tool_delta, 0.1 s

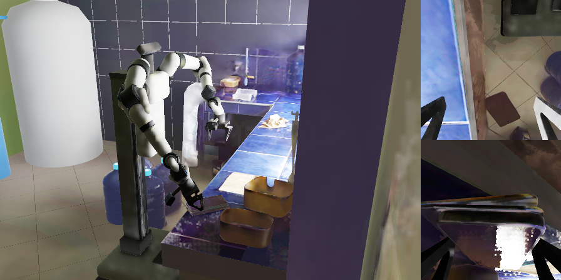R -50 797 1412, 44 89 14, -31 0 95, 75. L 41 689 1927, -3 100 0, -93 -3 36, 89. Camera 819, 0 34 94, 100 0 0

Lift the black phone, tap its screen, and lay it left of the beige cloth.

R500500500500500500465 L500500500500500500499
